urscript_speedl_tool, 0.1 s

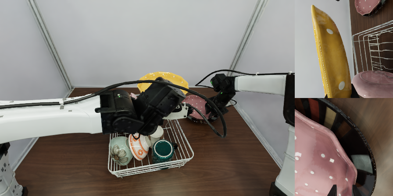R 336 530 505, -9 97 20, 39 22 -89, 19. L 40 303 358, 24 40 89, -9 92 -39, 16. Camera 582, 0 63 77, 100 0 0

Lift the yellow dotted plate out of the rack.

speedl(in_tool([-0.004, 0.025, 0.012, -0.06, -0.05, 0.02]), a=5) # right
rq_move(195) # right
speedl(in_tool([0.000, 0.000, 0.000, 0.00, 0.00, 0.00]), a=5) # left
rq_move(255) # left
